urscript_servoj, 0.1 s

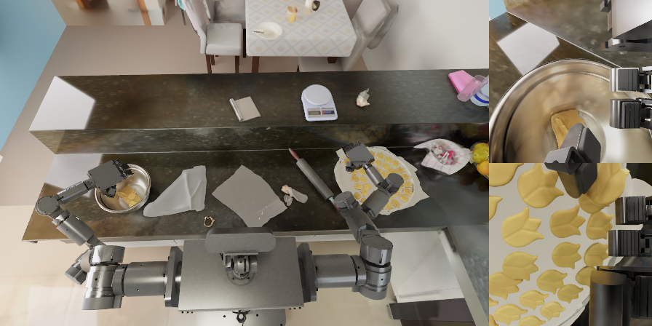R joints -46 80 -32 52 53 -64 60, 604 -627 51, 15 -22 -96, -97 18 -19, 25, tips -59 -73 131, -66 -108 131, -38 -116 123, -6 -90 63. L joints -94 -51 -146 93 -98 -104 -91, 443 548 195, 9 36 -93, 92 -39 -6, 23, tips -57 91 119, -58 117 115, -35 143 124, -11 105 33. Camera -102 6 1257, 50 -3 -86, -4 -100 2
servoj([-0.8083, 1.3975, -0.5660, 0.9035, 0.9184, -1.1254, 1.0537]) # right
rq_move(203) # right
set_thumb([-0.059, -0.073, 0.131]) # right
set_index([-0.066, -0.108, 0.131]) # right
set_middle([-0.038, -0.116, 0.123]) # right
set_ring([-0.006, -0.090, 0.063]) # right
servoj([-1.6443, -0.8896, -2.5538, 1.6223, -1.7187, -1.8118, -1.5869]) # left
rq_move(210) # left
set_thumb([-0.057, 0.091, 0.119]) # left
set_index([-0.058, 0.117, 0.115]) # left
set_middle([-0.035, 0.143, 0.124]) # left
set_ring([-0.011, 0.105, 0.033]) # left

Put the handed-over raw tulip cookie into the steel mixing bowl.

servoj([-0.8976, 1.3902, -0.7041, 0.9491, 1.0597, -1.0641, 1.1028]) # right
rq_move(204) # right
set_thumb([-0.059, -0.072, 0.132]) # right
servoj([-1.6374, -0.8925, -2.5548, 1.6201, -1.7225, -1.8154, -1.5796]) # left
rq_move(207) # left
set_thumb([-0.057, 0.092, 0.119]) # left
set_index([-0.057, 0.117, 0.115]) # left
set_middle([-0.034, 0.142, 0.124]) # left
set_ring([-0.011, 0.105, 0.032]) # left
